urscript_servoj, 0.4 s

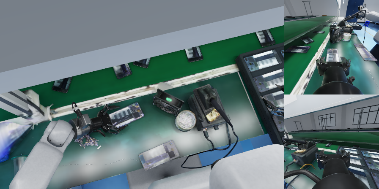R joints -106 69 98 117 38 -24 -68, 296 -437 136, 88 39 -26, 39 -92 -5, 88. L joints 143 10 -86 -110 -55 -1 43, 375 158 17, 14 -80 -59, -98 -18 0, 88. Camera 135 136 1042, 29 -8 -95, -26 -97 0
servoj([-1.8514, 1.2058, 1.7188, 2.0362, 0.6586, -0.4174, -1.1784]) # right
rq_move(0) # right
servoj([2.5018, 0.1666, -1.4943, -1.9159, -0.9658, -0.0235, 0.7475]) # left
rq_move(0) # left

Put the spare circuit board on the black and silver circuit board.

servoj([2.5163, 0.1823, -1.4876, -1.9085, -0.9647, -0.0358, 0.7289]) # left
